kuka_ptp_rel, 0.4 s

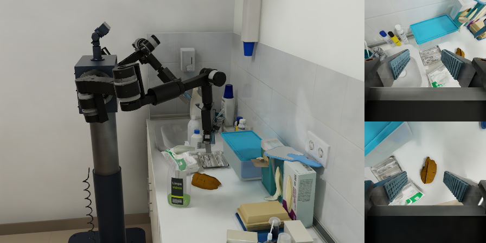R joints 9 41 -77 95 90 52, 503 -341 197, 10 8 -99, -40 -91 -12, 74. L joints -31 73 -97 98 -75 115, 451 5 324, 64 -24 -73, -35 -94 0, 65. Camera 172 -1770 857, 13 93 -34, 99 -14 0

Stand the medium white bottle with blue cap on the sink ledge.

R: GRIP(74.9)
L: PTP_REL {A1 4.20, A2 8.62, A3 14.22, A4 2.73, A5 -13.42, A6 -11.00}
L: GRIP(66.1)
